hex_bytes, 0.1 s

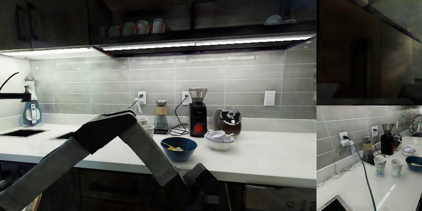R 140 433 468, 50 65 56, -12 70 -70, 30. Camera 315, 0 11 99, 100 1 0

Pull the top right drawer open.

8017F47FF800800800FFF
